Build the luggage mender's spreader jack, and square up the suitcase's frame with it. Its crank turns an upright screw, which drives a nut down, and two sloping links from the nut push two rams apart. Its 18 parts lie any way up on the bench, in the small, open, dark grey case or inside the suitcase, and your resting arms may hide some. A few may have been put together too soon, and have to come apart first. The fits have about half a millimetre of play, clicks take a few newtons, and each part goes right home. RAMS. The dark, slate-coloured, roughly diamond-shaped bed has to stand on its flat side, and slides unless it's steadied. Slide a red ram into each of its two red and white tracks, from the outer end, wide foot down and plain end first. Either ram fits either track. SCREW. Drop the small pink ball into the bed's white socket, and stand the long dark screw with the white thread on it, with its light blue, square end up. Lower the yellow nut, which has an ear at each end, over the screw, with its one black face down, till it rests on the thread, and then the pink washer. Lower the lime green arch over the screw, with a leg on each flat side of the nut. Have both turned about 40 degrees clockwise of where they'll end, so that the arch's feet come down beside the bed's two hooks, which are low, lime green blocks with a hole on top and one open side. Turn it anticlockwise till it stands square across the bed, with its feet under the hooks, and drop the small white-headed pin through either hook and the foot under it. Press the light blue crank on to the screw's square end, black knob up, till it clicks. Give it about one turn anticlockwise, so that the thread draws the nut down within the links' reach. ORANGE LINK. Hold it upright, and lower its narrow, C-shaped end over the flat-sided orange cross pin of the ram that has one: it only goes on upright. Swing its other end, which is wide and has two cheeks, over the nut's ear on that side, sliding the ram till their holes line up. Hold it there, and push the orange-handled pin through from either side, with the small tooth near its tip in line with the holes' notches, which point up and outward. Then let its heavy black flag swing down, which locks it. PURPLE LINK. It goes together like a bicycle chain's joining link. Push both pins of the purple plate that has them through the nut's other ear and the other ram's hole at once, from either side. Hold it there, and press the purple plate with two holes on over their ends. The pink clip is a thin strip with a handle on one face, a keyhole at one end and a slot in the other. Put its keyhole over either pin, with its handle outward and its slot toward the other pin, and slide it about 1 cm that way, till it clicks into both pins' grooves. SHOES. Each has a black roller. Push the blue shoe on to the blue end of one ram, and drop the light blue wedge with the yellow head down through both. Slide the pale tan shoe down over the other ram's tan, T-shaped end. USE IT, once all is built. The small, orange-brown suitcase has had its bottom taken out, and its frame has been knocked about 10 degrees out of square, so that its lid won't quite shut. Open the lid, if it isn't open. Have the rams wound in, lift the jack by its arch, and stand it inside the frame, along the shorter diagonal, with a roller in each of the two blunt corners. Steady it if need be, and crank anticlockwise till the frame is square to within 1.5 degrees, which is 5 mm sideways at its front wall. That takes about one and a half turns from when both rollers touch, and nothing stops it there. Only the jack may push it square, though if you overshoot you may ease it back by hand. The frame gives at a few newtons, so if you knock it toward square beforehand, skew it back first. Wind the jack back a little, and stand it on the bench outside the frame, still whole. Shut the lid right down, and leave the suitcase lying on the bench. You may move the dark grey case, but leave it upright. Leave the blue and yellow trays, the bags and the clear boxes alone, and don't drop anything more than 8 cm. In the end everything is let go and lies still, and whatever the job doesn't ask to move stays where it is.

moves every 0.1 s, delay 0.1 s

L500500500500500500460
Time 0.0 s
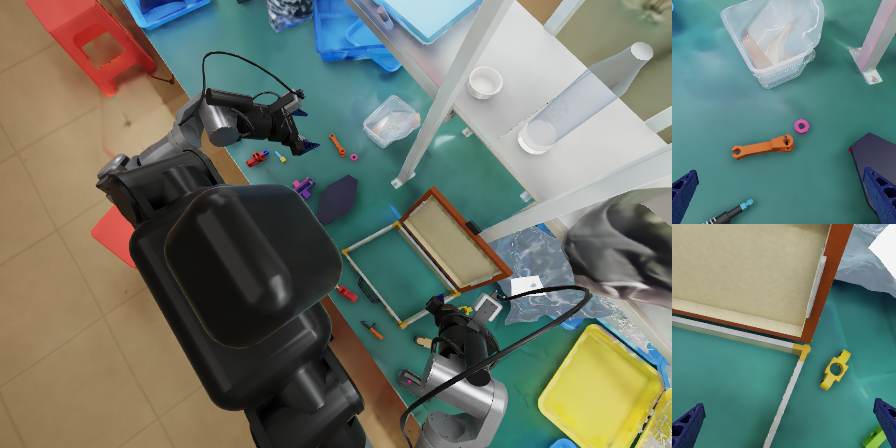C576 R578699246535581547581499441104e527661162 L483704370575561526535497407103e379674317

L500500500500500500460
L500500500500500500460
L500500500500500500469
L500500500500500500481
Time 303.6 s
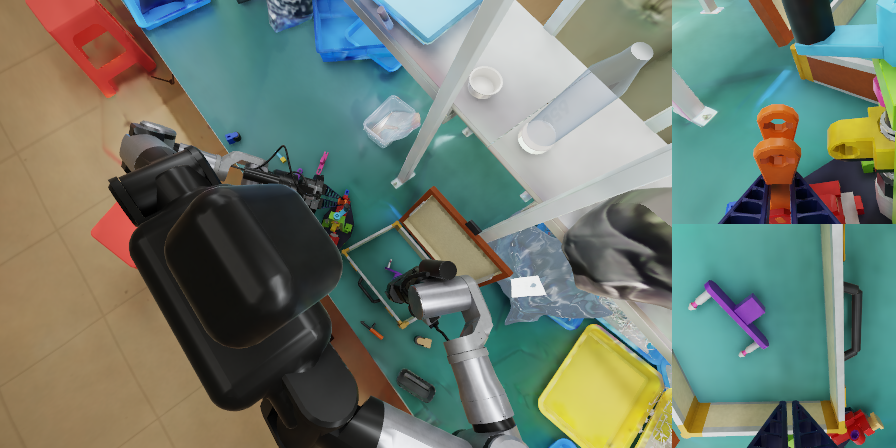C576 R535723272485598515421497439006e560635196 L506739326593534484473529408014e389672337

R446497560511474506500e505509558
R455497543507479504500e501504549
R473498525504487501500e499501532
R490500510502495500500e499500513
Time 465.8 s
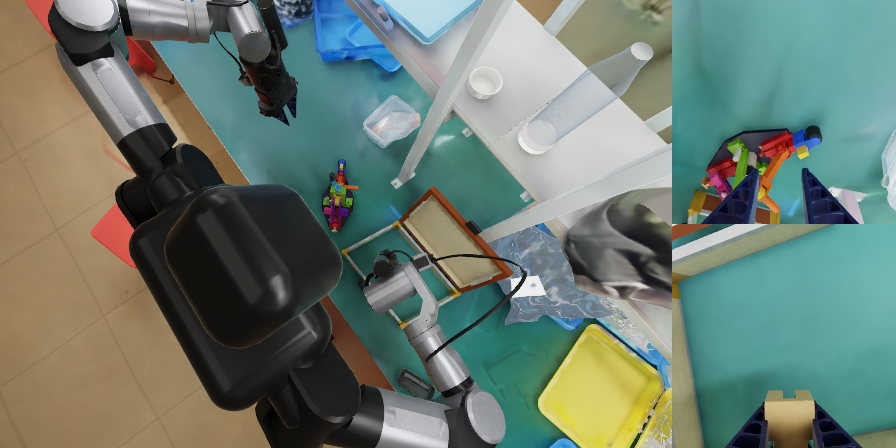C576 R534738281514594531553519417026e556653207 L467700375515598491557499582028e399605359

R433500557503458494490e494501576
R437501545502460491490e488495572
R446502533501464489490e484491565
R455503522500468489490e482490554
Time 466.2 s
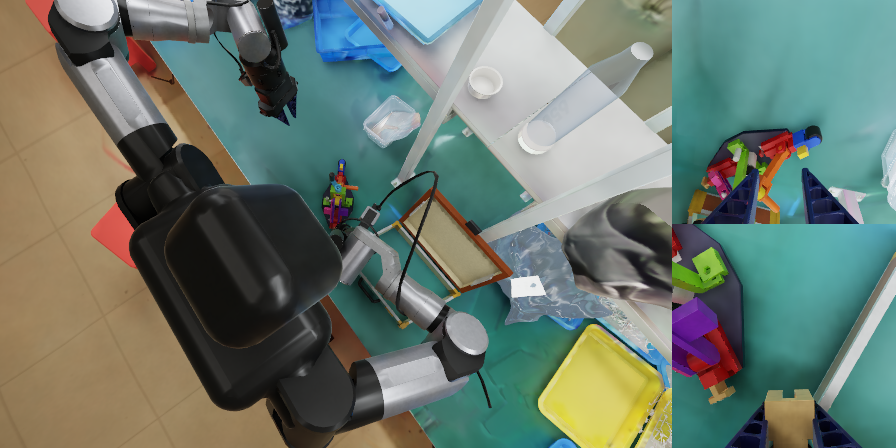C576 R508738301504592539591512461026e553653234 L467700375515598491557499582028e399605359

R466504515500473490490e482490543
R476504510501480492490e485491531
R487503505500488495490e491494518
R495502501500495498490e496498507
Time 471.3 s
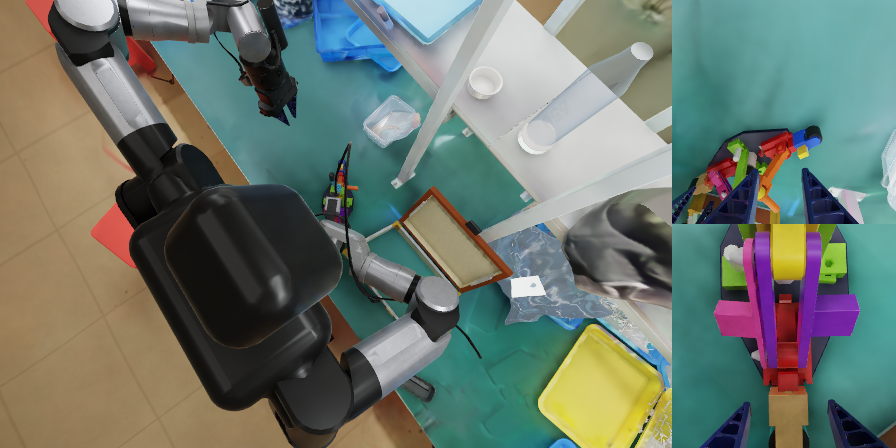C576 R499742307504590543600500491049e546656245 L467700375515598491557499582028e399605359

R501486506
R500488504
R500488506501500500510
R501488507502500500510
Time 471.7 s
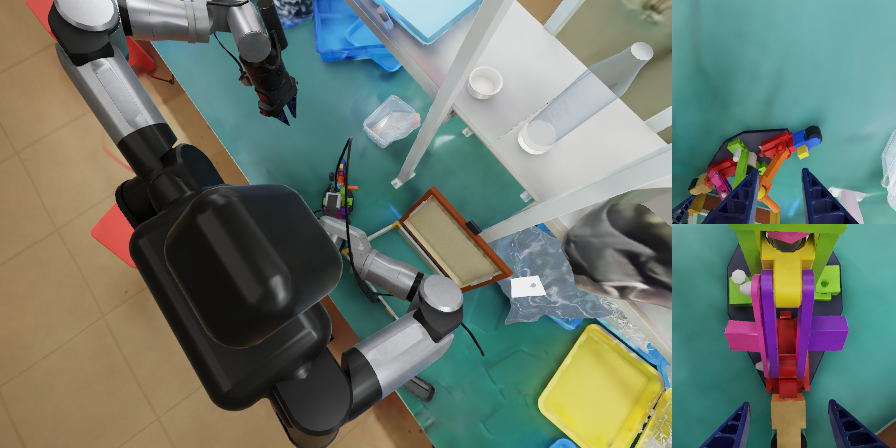C576 R499737309504589545600500490053e547654246 L467700375515598491557499582028e399605359

R501487508503500500506
R501487507
R501486508502500500500
R501488507
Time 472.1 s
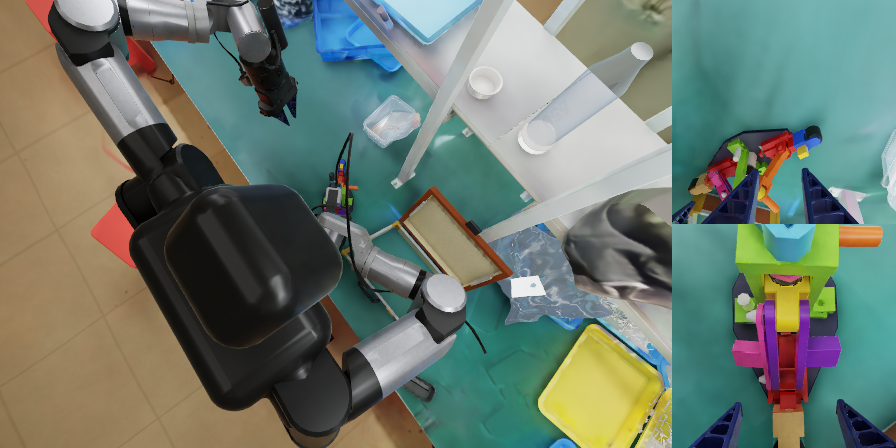C576 R499732312504588547600501490059e548652247 L467700375515598491557499582028e399605359

R501490508502500500500
R501490510504500500500
R501489511504500499500
R500489511504500500500
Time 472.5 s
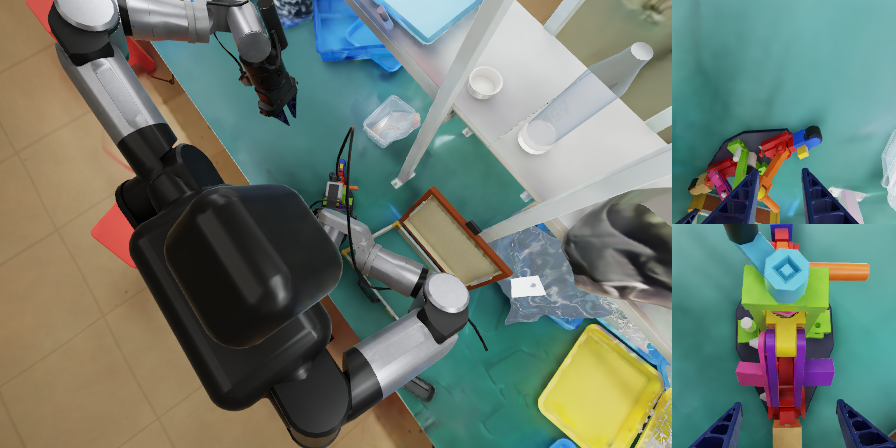C576 R500728316505586551600500490059e548650248 L467700375515598491557499582028e399605359

R500489512504500500500
R500490510503500500500
R500490511503500500500
R500490512504500500500
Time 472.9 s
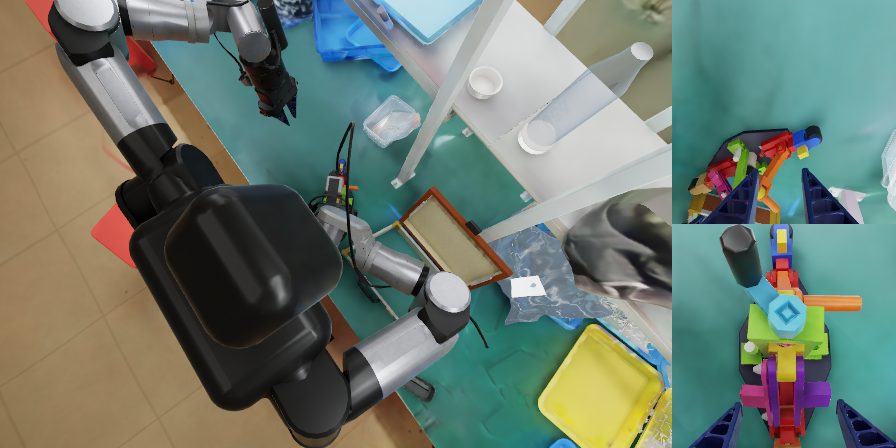C576 R501724320505583555600500490059e548649248 L467700375515598491557499582028e399605359

R500490512504499500500
R500490512504499500500
R501490512504500500500
R501490512504500500500
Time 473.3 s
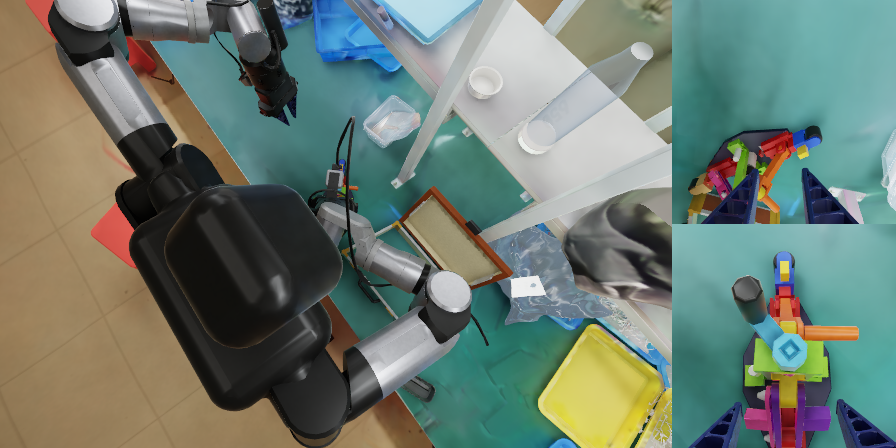C576 R501720325505580559600500491059e548648249 L467700375515598491557499582028e399605359

R500494507
R500498503
hold
hold
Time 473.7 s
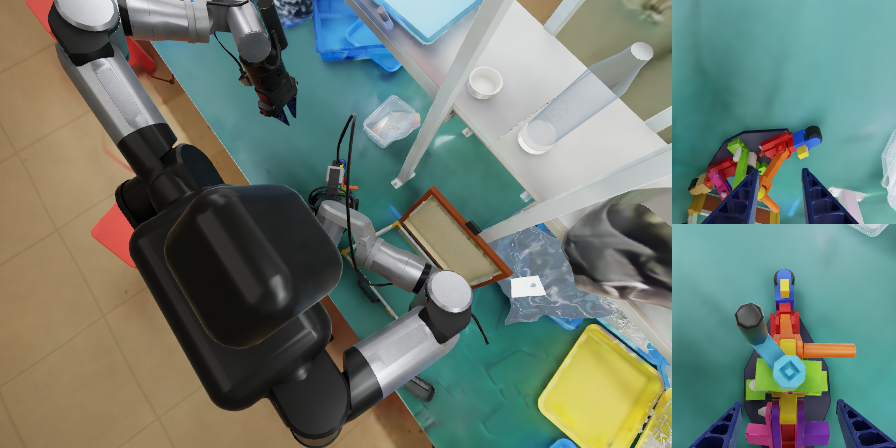C576 R501718327505579561600501491059e548648249 L467700375515598491557499582028e399605359

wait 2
R500503502
R500506504
R499508504
R499508503
R499507503
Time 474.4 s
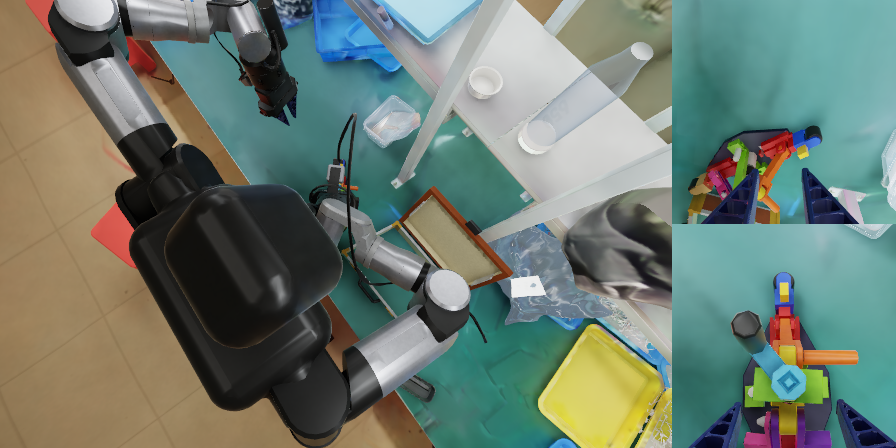C576 R501720329505579562600501491059e547648250 L467700375515598491557499582028e399605359

R499507503
R499506502
R499506502
R499505502
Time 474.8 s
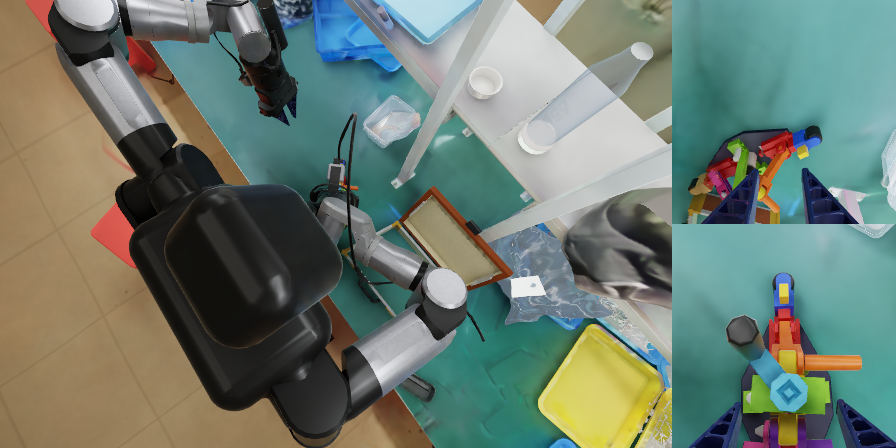C576 R501722330505579561600501491059e546649250 L467700375515598491557499582028e399605359

R499504501
R499504500
R498504501
R498505501
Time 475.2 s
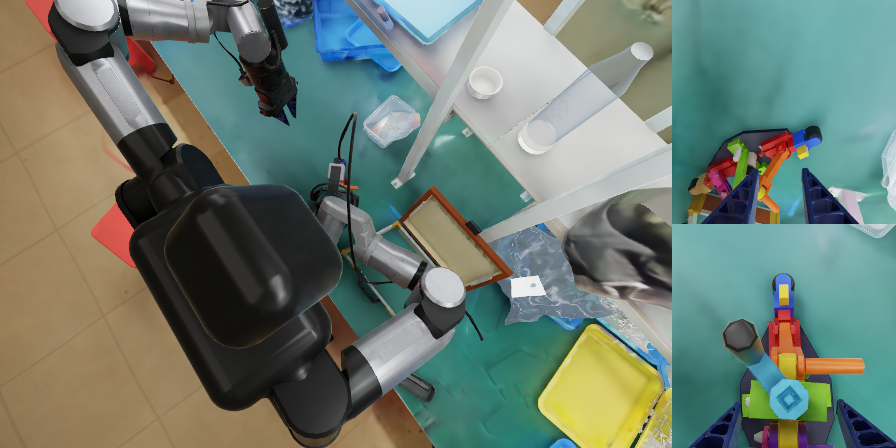C576 R502724331505579561600501491059e546650251 L467700375515598491557499582028e399605359

R499505501
R499505501
R499504502
R499504502
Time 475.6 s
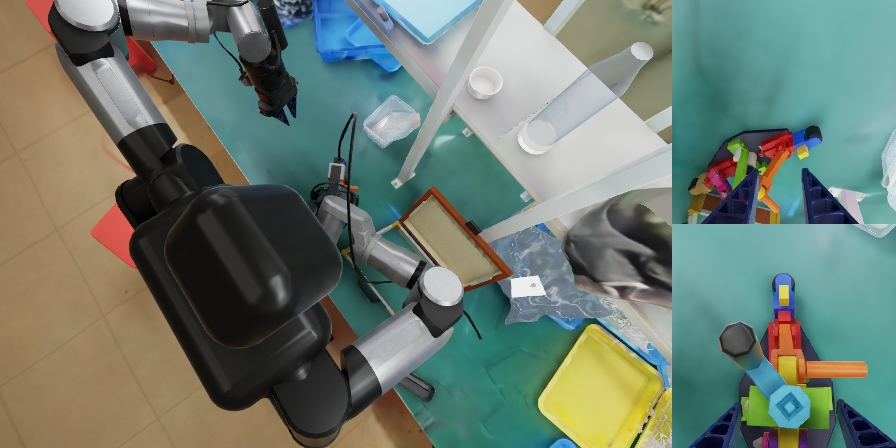C576 R502725332505579561600501491059e545651251 L467700375515598491557499582028e399605359

R499505501
R499505501
R498504501
R498502500500500499460
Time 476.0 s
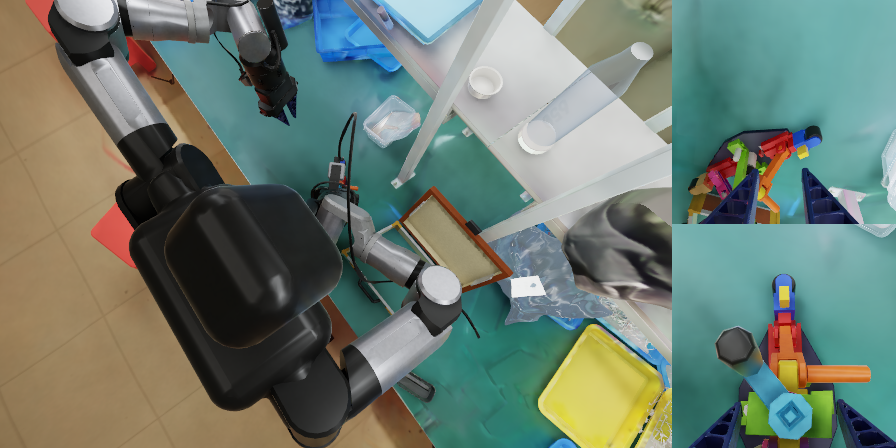C576 R502726333505579561600501491059e545651251 L467700375515598491557499582028e399605359

R498502499500500499460
R499502498500500500460
R499502498500500500460
R499502498500500500460
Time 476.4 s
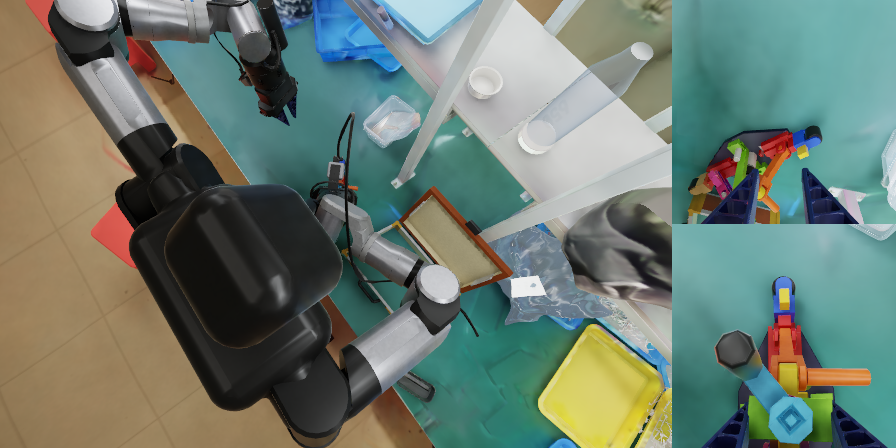C576 R502726333506578562600500491047e545651252 L467700375515598491557499582028e399605359

R499502498
R499502498
R499501499
R499501499
R499502499
R499502499
R499501499
R499501499
R499501499
R499501499
R499501499
R499501499
R499501499
R499495499
R500489499
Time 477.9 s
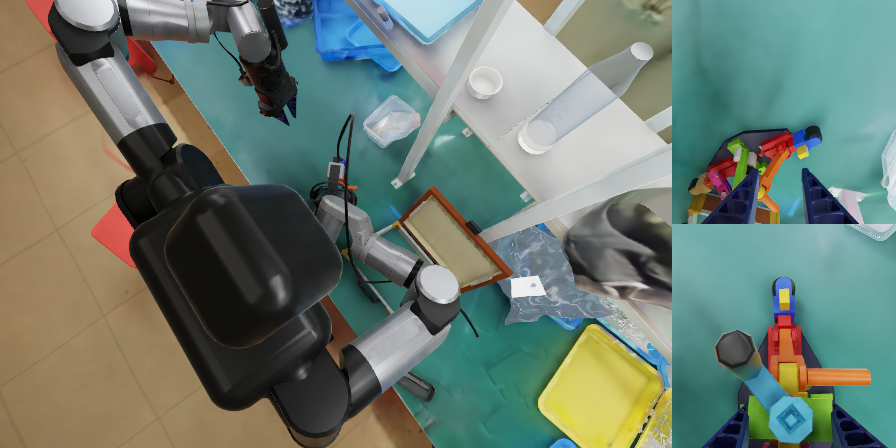C576 R501726333506578562600500491047e545651252 L467700375515598491557499582028e399605359

R500488501
R502484506
R502480507
R502478507
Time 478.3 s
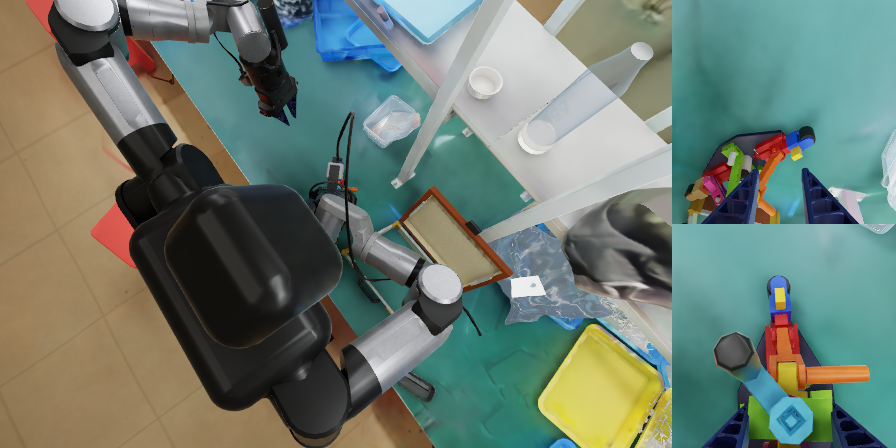C576 R501723331506580560600500491047e545649252 L467700375515598491557499582028e399605359

R502477507
R502477507
R503477507
R502479506
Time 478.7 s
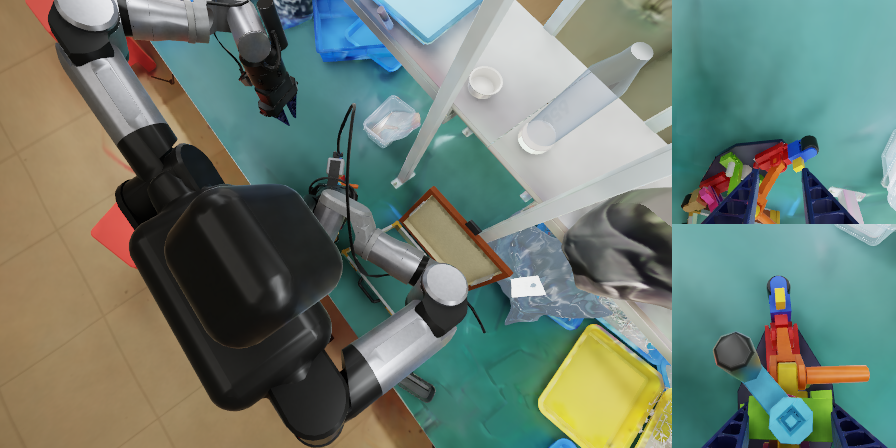C576 R501717332506580560600500491047e546645252 L467700375515598491557499582028e399605359

R502479506
R502478506
R502477507
R502478507
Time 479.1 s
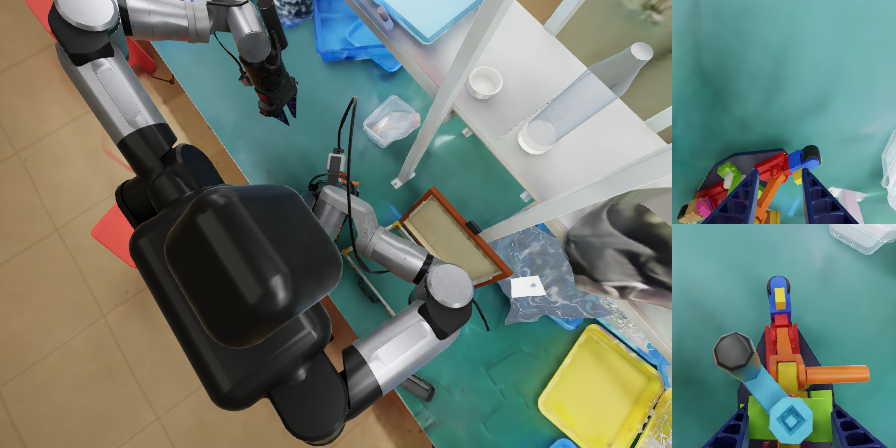C576 R502711332506580560600500490047e547642253 L467700375515598491557499582028e399605359

R502484506
R502490506
R501493505
R501493505
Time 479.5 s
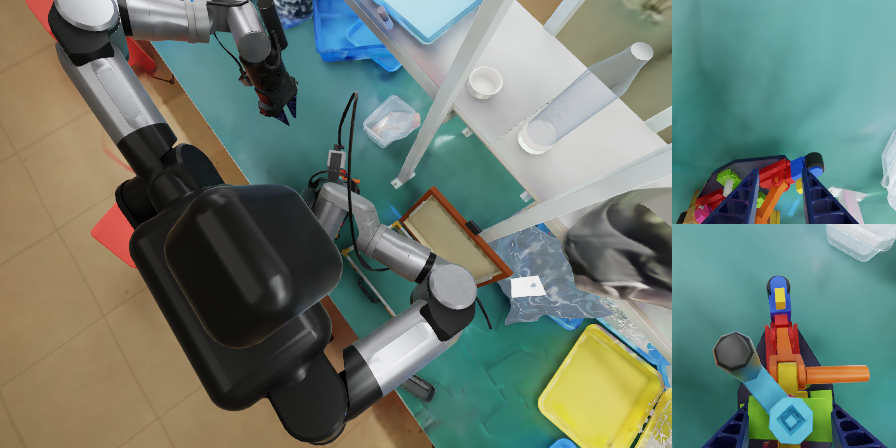C576 R502709332506579560600500491047e547641253 L467700375515598491557499582028e399605359

R501493505
R501493505
R501495504
R501497502
R501498501
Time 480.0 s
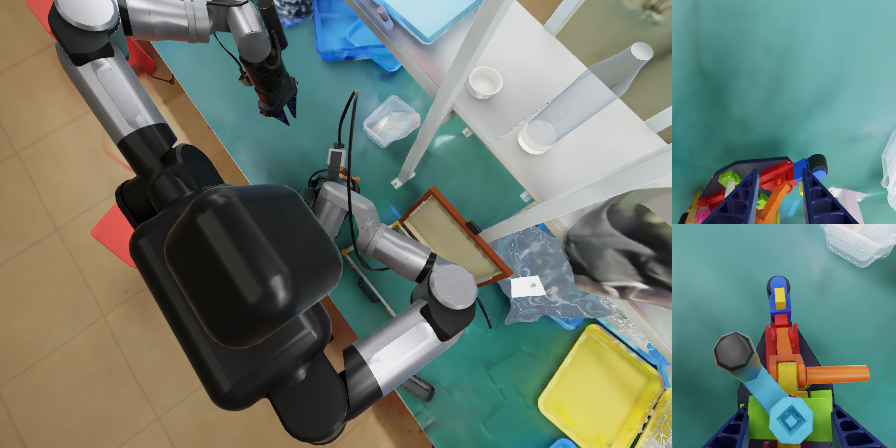C576 R502708333506579561600500491047e547640253 L467700375515598491557499582028e399605359

R500498501
hold
hold
hold
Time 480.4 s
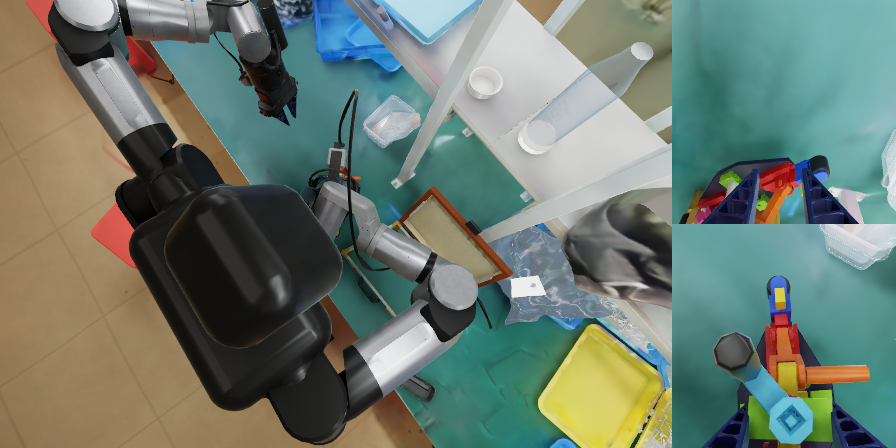C576 R502707333506578562600500491047e548640252 L467700375515598491557499582028e399605359

hold
R504500495
R507500491
R510501488
R508502488500499500490
R508503487
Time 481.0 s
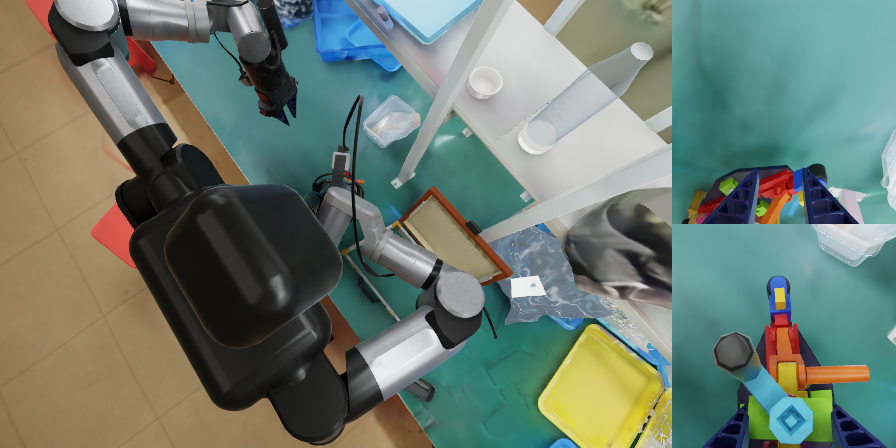C576 R506707330506578562600500491047e551640249 L467700375515598491557499582028e399605359

R508503487
R508502487
R508502488500499500490
R508502487
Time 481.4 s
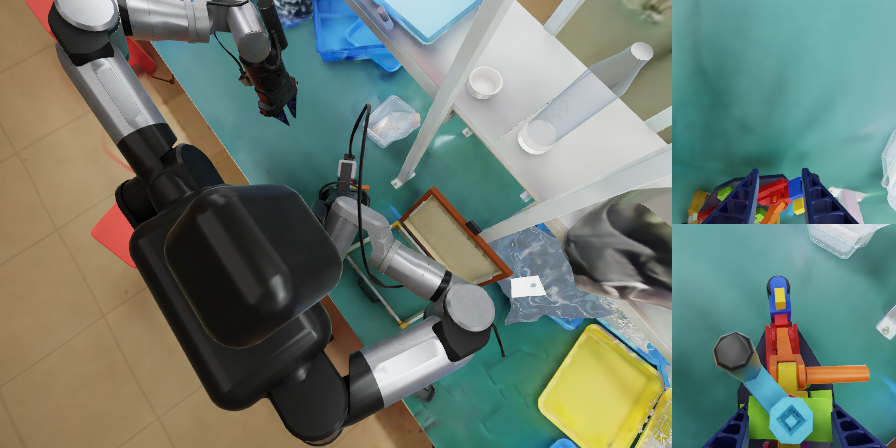C576 R509707325506578563600500492047e554639243 L467700375515598491557499582028e399605359

R509503487
R508503487499499500490
R508503488
R508502487500499501490
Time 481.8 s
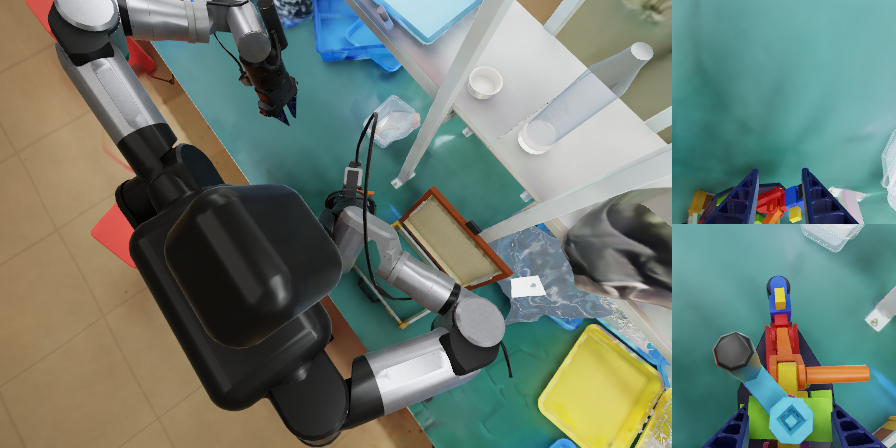C576 R513707321505578563600499493047e557639237 L467700375515598491557499582028e399605359

R508503486
R508503486
R508503487499499500490
R508502487
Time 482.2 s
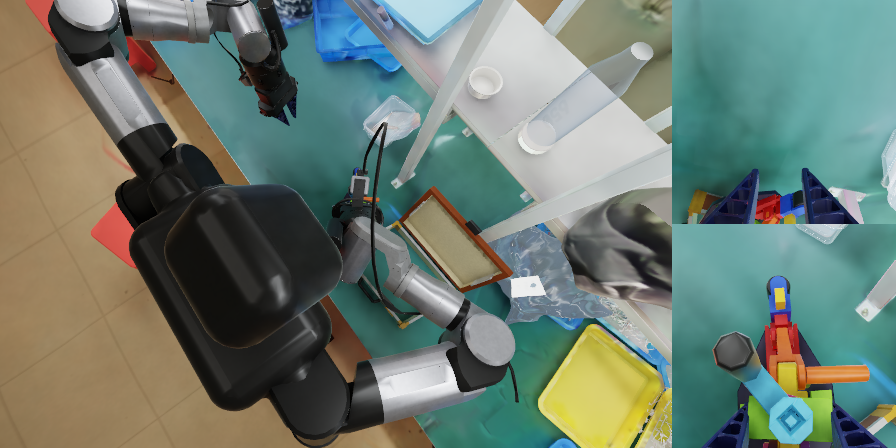C576 R516707316504578563600500494047e559637231 L467700375515598491557499582028e399605359

R508502487
R507503487499499501490
R507503487
R508503486
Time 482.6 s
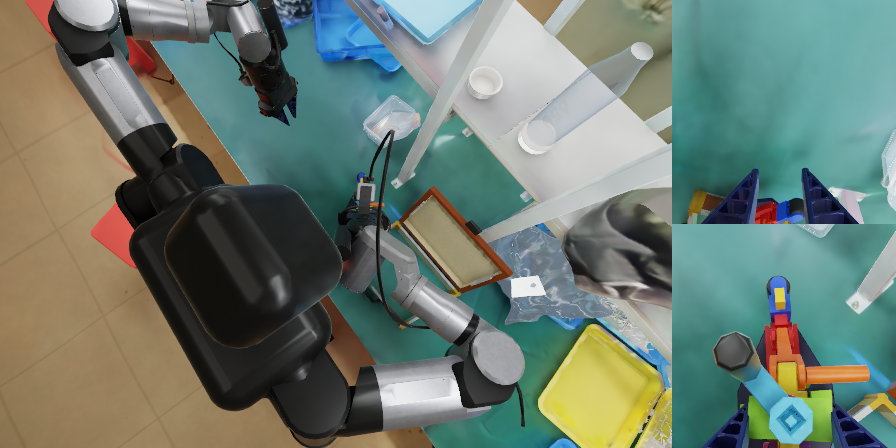C576 R520707311504578563600500494047e561636224 L467700375515598491557499582028e399605359

R507503486500499500490
R508502487
R508503487
R507503487499499501490
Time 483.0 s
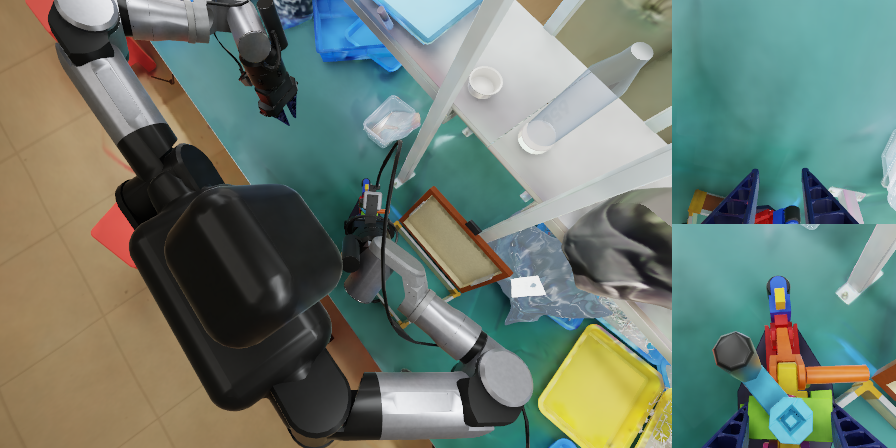C576 R524707307504577563600499495047e562634217 L467700375515598491557499582028e399605359

R507503486
R508502486
R508503486
R507503487499499500490
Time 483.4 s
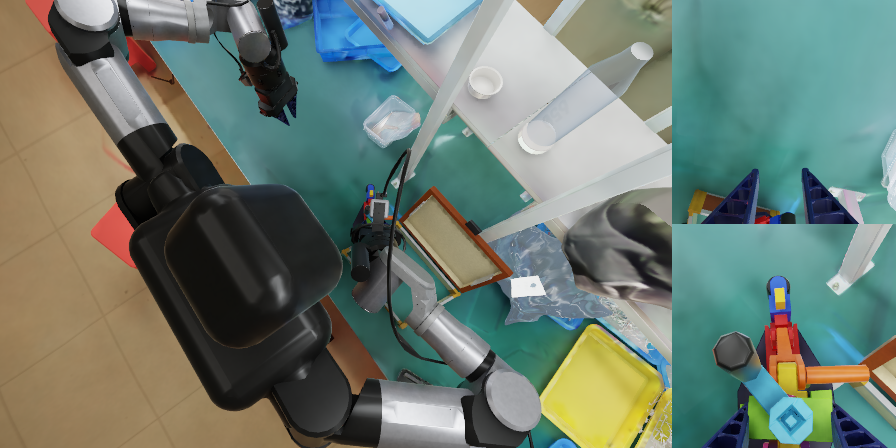C576 R528707302503578563600499496047e562632210 L467700375515598491557499582028e399605359

R507503487
R507502487
R507503486500499501490
R507503486
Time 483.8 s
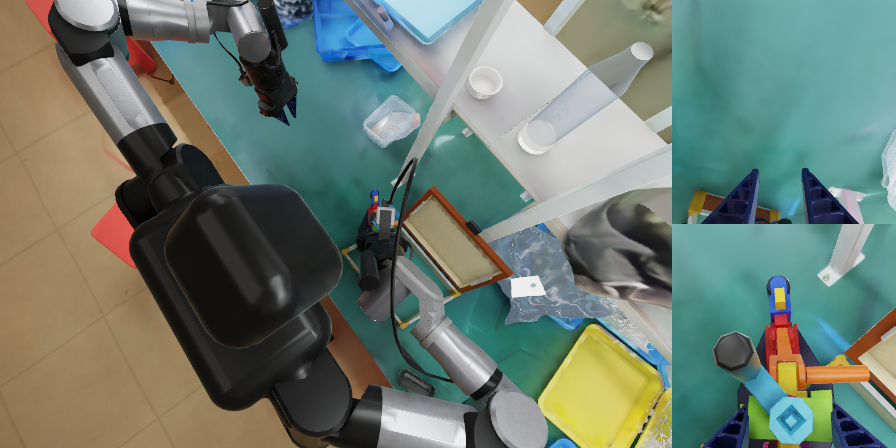C576 R531708297502577563600499498047e562629204 L467700375515598491557499582028e399605359

R508503486
R508502487
R507503487
R506503486499499501490
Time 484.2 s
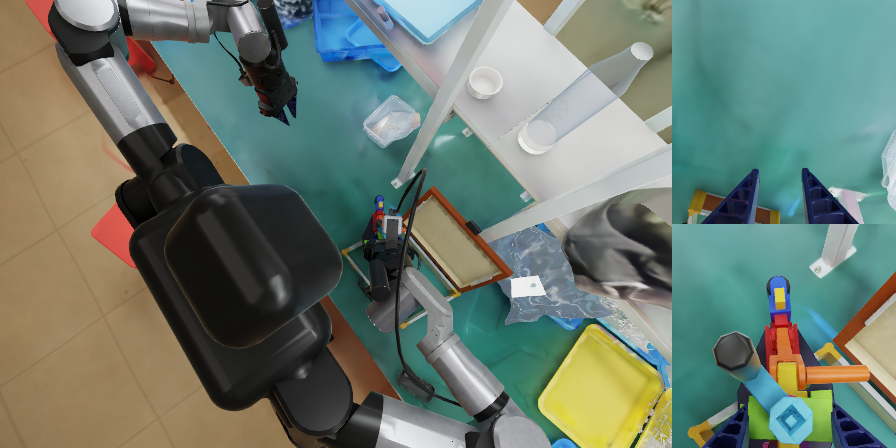C576 R535708293502577563600499498047e561627196 L467700375515598491557499582028e399605359

R506503486
R508502486
R508502487
R508503486
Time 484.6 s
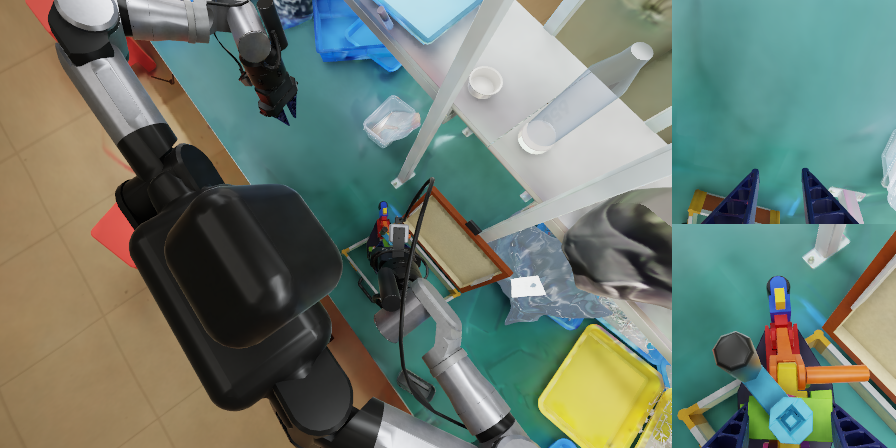C576 R538708288501578563600499499047e559623190 L467700375515598491557499582028e399605359

R507503487499499501490
R507503487
R508502488
R509502487
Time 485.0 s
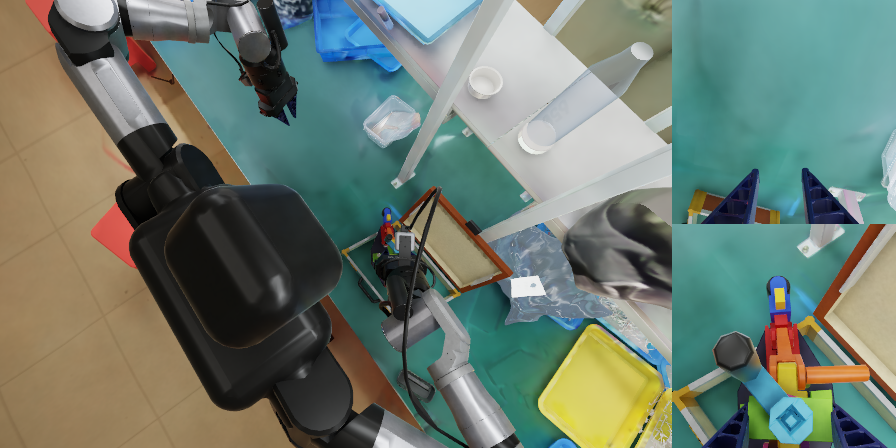C576 R541708283500578563600499501047e557620185 L467700375515598491557499582028e399605359

R508502487
R508502488
R506502489500500501490
R506502491
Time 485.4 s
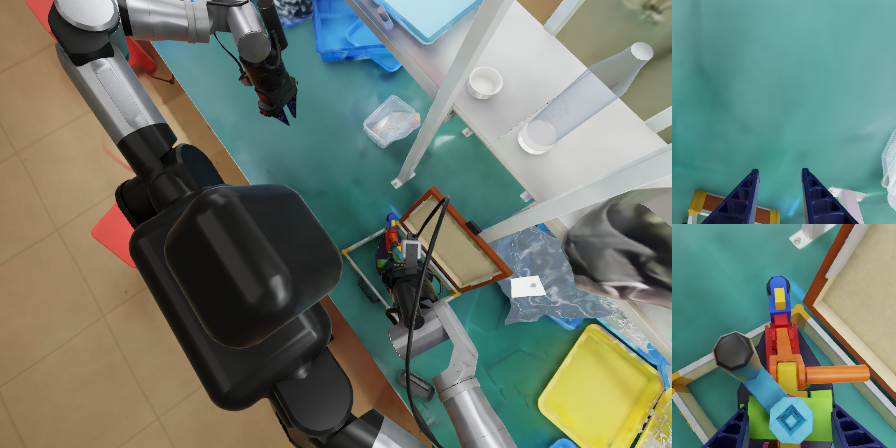C576 R545708279500578563600499501047e555618181 L467700375515598491557499582028e399605359

R505502492
R505501493
R505501493
R504501493500500501490
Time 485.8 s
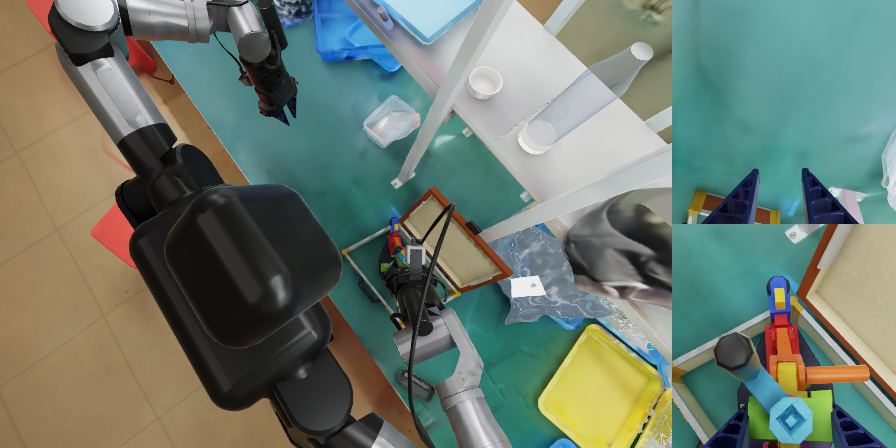C576 R547708276500578563600499502047e553616178 L467700375515598491557499582028e399605359

R503502494
R503501495
R503501495
R503501495
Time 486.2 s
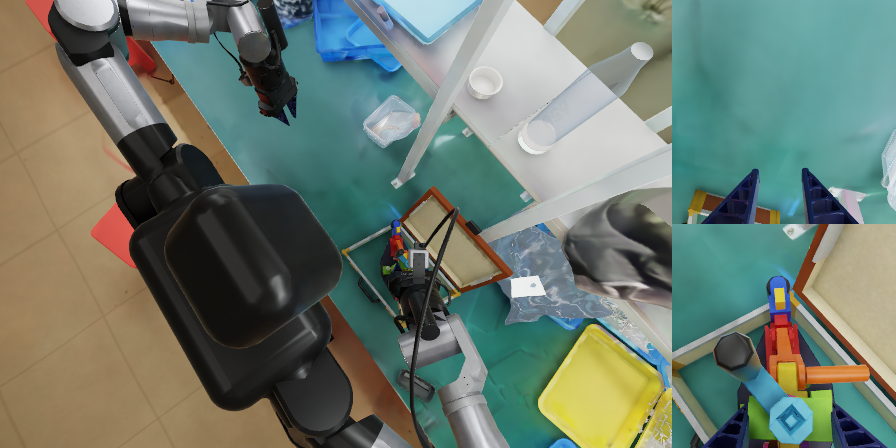C576 R548709275499578563600499502047e552615177 L467700375515598491557499582028e399605359

R503501496
R502501496
R502501496
R502501496
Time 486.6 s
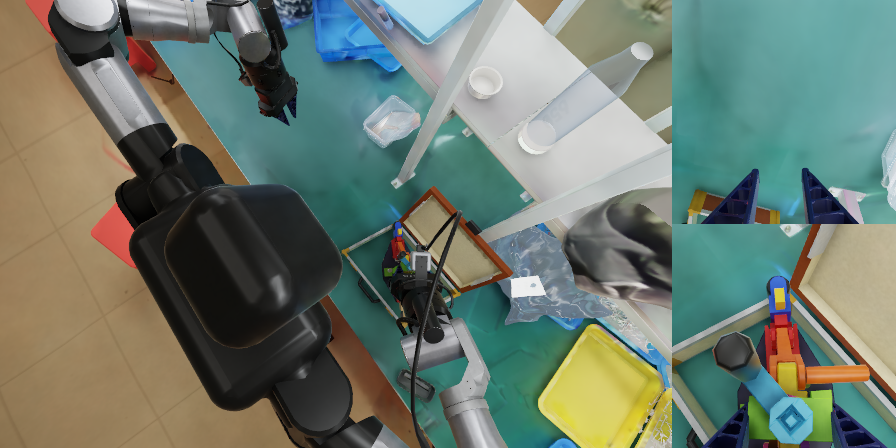C576 R549709273499578563600499502047e551615176 L467700375515598491557499582028e399605359

R502501496500500501490
R503501496
R503501496
R503501496
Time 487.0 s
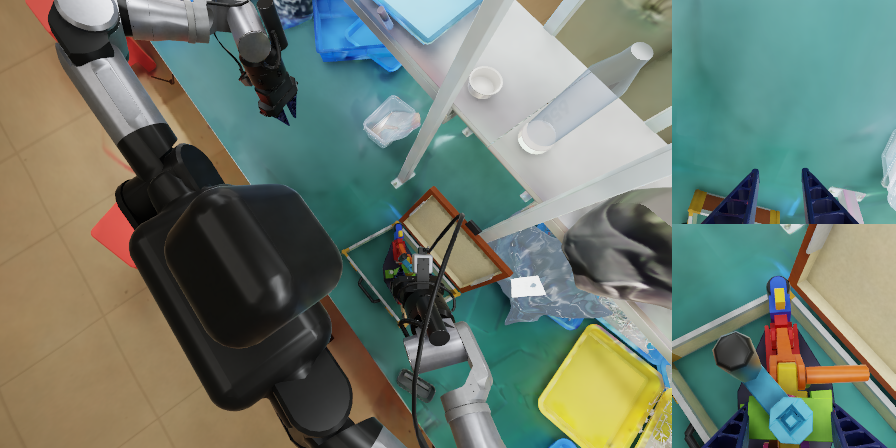C576 R550709272499578563600499503047e551614175 L467700375515598491557499582028e399605359

R502501496
R502501496
R501500498
hold
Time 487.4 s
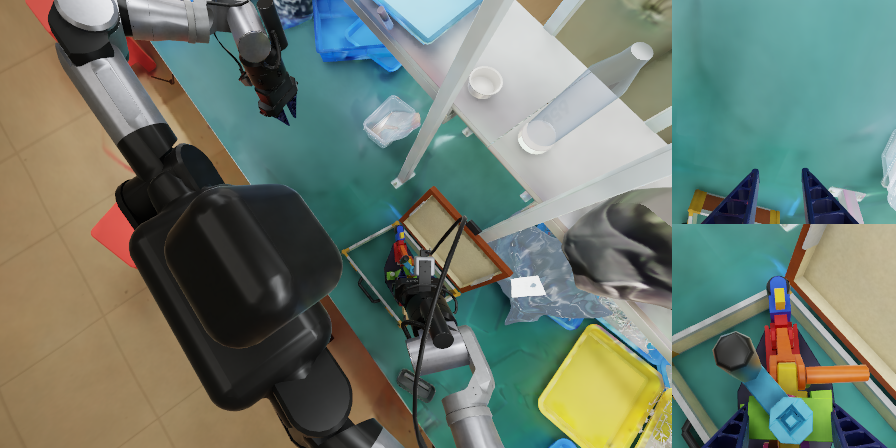C576 R551709271499578563600499503047e550613174 L467700375515598491557499582028e399605359

hold
hold
hold
hold
hold
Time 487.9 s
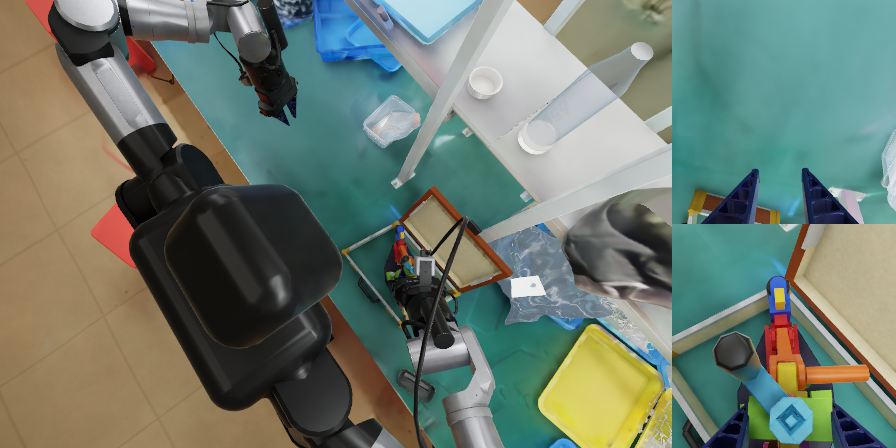C576 R551709271499578563600500502047e550614174 L467700375515598491557499582028e399605359

hold
R500504501
R499508502
R497510502
R496510503
R498512502
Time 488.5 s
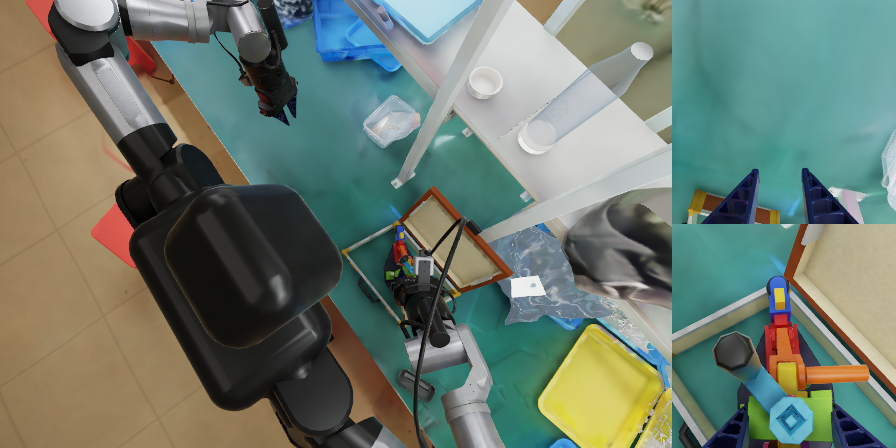C576 R551712271499578563600500502047e551616175 L467700375515598491557499582028e399605359

R499512501
R500510501
R499509501
R498509501
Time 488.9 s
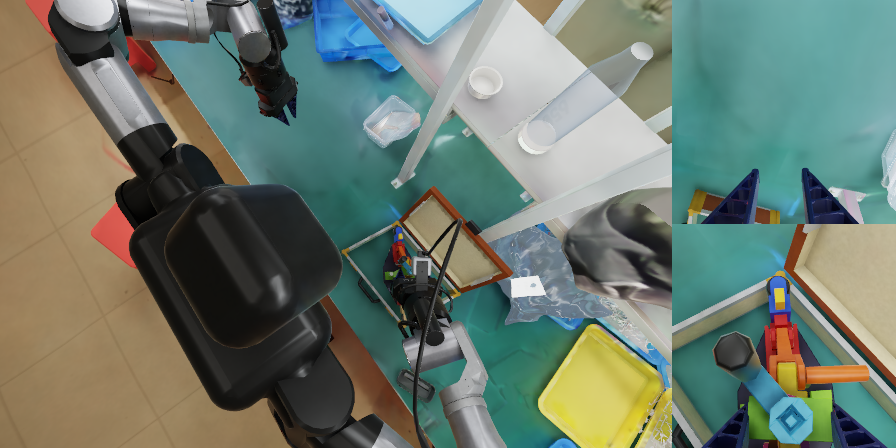C576 R551717271499578563600500502047e553618177 L467700375515598491557499582028e399605359

R499509501
R499507502
R499506502
R499506502
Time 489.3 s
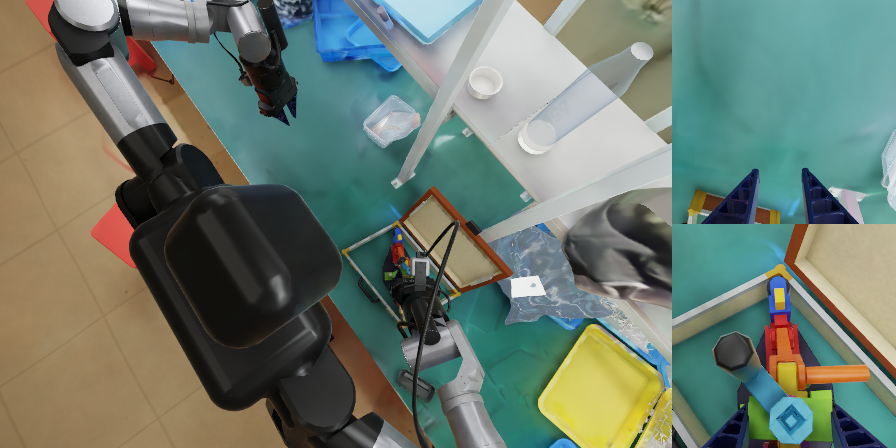C576 R551720271499578563600500502047e553620178 L467700375515598491557499582028e399605359

R499505501
R499504501
R499504502
R499504502
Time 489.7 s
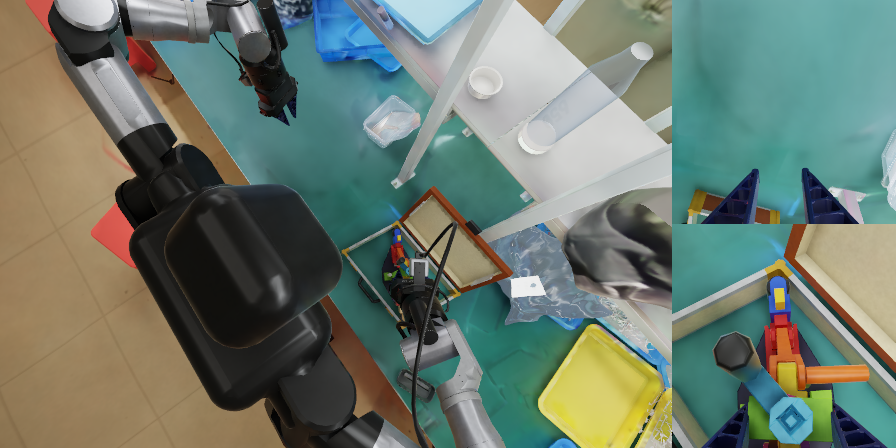C576 R551722271499578562600500502047e554622178 L467700375515598491557499582028e399605359

R499503502
R499503502
R498503502
R498503502
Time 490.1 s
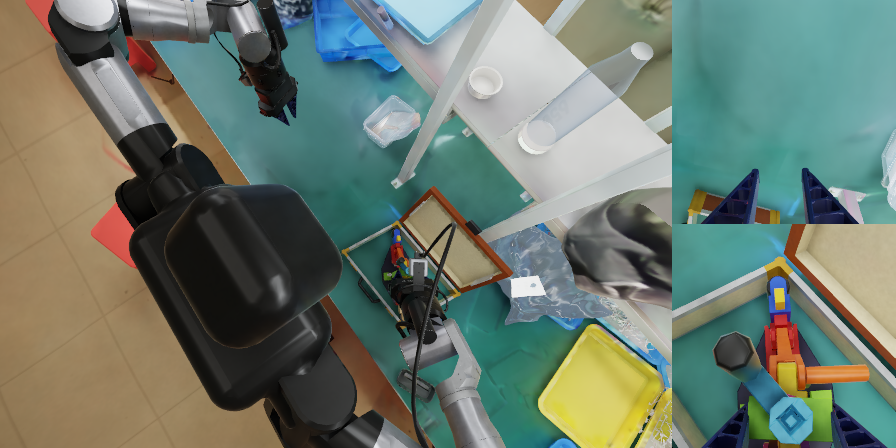C576 R551723271499578563600500502047e554623178 L467700375515598491557499582028e399605359

R499503501
R499504501
R499504502
R498504502
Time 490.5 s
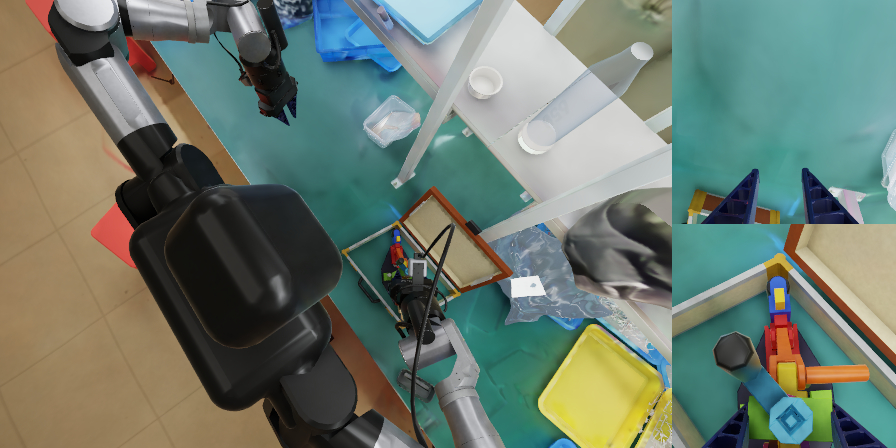C576 R550725271499578563600500502047e554624179 L467700375515598491557499582028e399605359

R499503502
R499502501
hold
hold
